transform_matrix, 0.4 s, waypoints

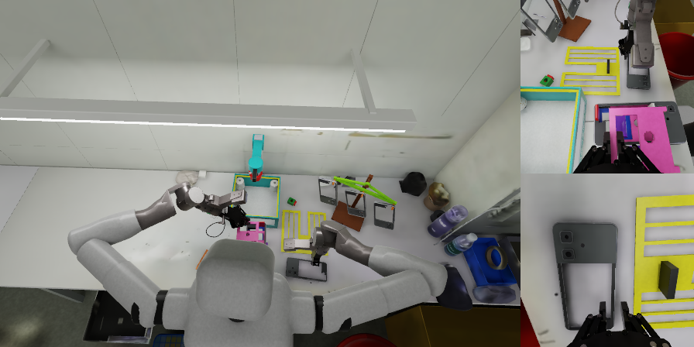R 265 -277 36, 0 0 -100, 99 -10 0, 20. L 345 5 221, -1 -73 -68, -100 0 1, 8. Camera -126 -46 1235, 57 1 -82, 3 -100 1
right matrix: 0.101 0.995 0.002 0.265 0.995 -0.101 0.001 -0.277 0.001 0.002 -1.000 0.036; gripper: 0.020
left matrix: 0.007 -1.000 -0.012 0.345 -0.683 0.004 -0.730 0.005 0.730 0.013 -0.683 0.221; gripper: 0.008

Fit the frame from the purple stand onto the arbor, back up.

right matrix: 0.104 0.995 0.004 0.265 0.995 -0.104 0.003 -0.276 0.003 0.004 -1.000 0.037; gripper: 0.019
left matrix: 0.003 -1.000 -0.010 0.341 -0.691 0.005 -0.723 -0.016 0.723 0.009 -0.691 0.213; gripper: 0.000
